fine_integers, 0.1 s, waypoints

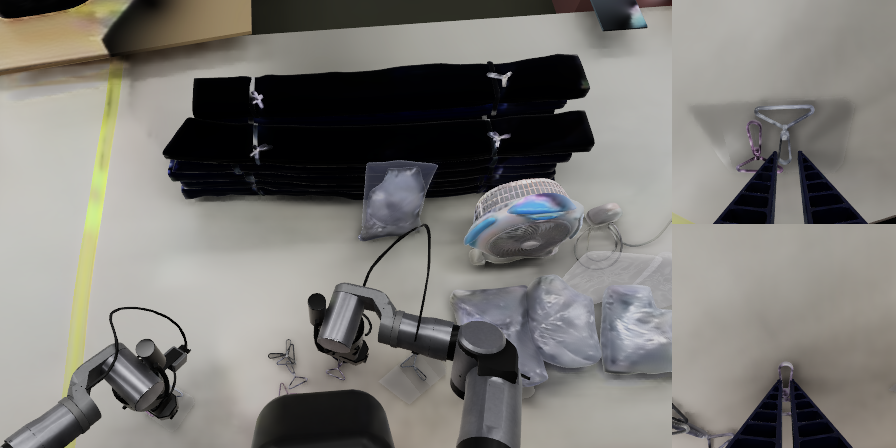R 322 -62 13, -1 0 -100, -44 -90 0, 9. L 249 356 17, -3 4 -100, -58 -81 -1, 21. Camera 50 -44 1299, 44 -2 -90, -8 -100 -1
32227,-6180,1315,-30596,7089,164,939,24866,35553,1747,-29605,9557,687,2129

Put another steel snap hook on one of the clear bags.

32305,-6170,4275,-30580,7095,110,0,25007,35661,4590,-29527,9620,625,2119
